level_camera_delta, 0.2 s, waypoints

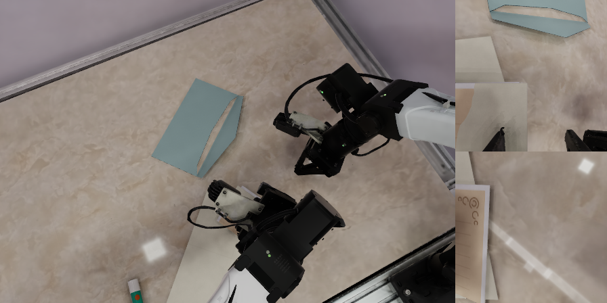R 156 705 241, -50 84 -20, 44 45 77, 9. L 69 688 173, -9 75 66, 49 -54 68, 51. Camera 766, 1 93 36, 100 -1 0

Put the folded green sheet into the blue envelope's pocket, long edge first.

R487480511507499509499 L500500500500500501499
